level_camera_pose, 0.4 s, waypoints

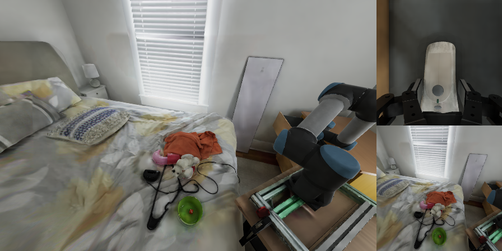R 1098 783 872, 5 98 21, 97 0 -23, 49. Camera 696, 2 57 82, 100 -3 0
R775696468505598521597500477049

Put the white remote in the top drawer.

R774701468505598521597500477009
